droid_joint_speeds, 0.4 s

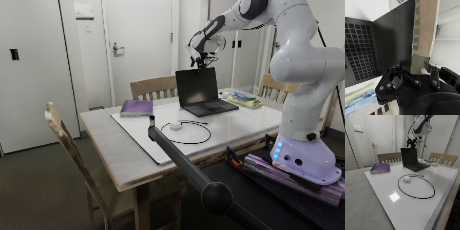R joints -21 44 12 -82 -4 156 79, 836 -158 212, 52 -2 -85, 85 -2 52, 74. Camera -405 734 494, 80 -47 -37, -50 -86 0

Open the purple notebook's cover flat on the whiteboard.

[-0.08, -0.20, 0.06, -0.25, 0.03, 0.05, -0.04, 0.00]
